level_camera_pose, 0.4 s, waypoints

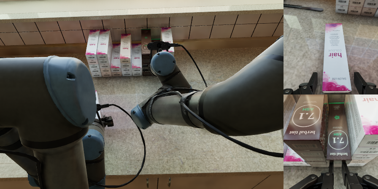R 44 771 698, -1 76 64, 100 0 1, 18. L -215 824 472, -16 70 69, 97 0 23, 69. Camera 844, -3 81 59, 100 3 0
R511693425499576564600500501018 L446706368484570569597500523069

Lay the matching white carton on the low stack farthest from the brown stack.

R511693424499577564600500501022 L446706368484570569597500523066
